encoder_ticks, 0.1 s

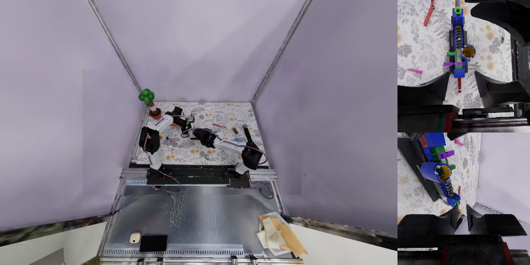R joints 56 91 62 -19 38 -46, 313 -58 162, 82 11 -57, 58 -11 81, 24. L joints -20 108 83 -47 49 58, 339 69 121, -6 -78 -62, -100 0 9, 69. Camera -175 -4 972, 50 0 -87, 1 -100 0
2690,3080,2757,1830,2481,1526,24,1819,3271,2998,1516,2607,2709,69

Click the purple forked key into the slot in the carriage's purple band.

2690,3080,2757,1830,2481,1526,23,1828,3272,3019,1542,2620,2735,68
